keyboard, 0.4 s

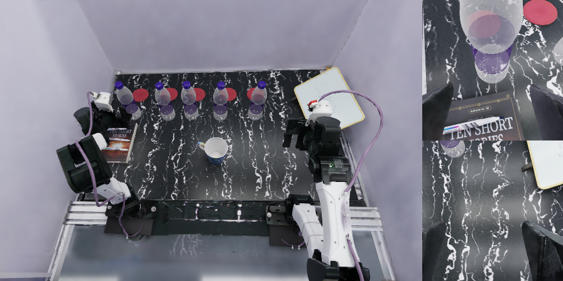R 284 710 424, 3 51 86, 100 0 -3, 91. L -421 833 619, 22 28 93, 97 1 -23, 89. Camera 958, -3 87 49, 100 3 0

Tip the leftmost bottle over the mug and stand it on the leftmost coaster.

L> f1
